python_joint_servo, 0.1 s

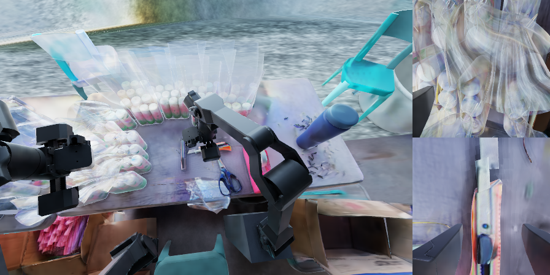R joints 27 116 89 -62 -1 -69, 341 -26 53, 0 2 -100, 100 10 0, 45. L joints 28 78 87 -86 2 108, 223 318 236, 21 8 -97, -96 -17 -22, 86. Camera 81 4 635, 44 -5 -89, -10 -99 0
right.servo_j([0.463, 2.022, 1.552, -1.090, -0.020, -1.201])
right.gripper.move(0.045)
left.servo_j([0.493, 1.362, 1.522, -1.504, 0.028, 1.887])
left.gripper.move(0.086)

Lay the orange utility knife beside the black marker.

right.servo_j([0.455, 2.011, 1.530, -1.077, -0.028, -1.236])
